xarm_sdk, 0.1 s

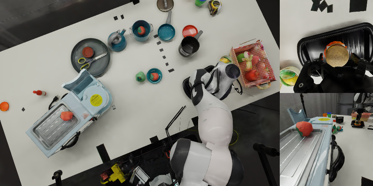R 451 -486 38, -1 0 -100, 12 99 0, 88. Camera 462 -56 1141, 8 -3 -100, -39 -92 0
arm.set_servo_cartesian([451.1, -485.5, 37.8, -179.9, -0.4, 172.9])
arm.set_gripper_position(850)

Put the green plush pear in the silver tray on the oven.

arm.set_servo_cartesian([449.1, -482.5, 39.6, -180.0, -0.4, 173.0])
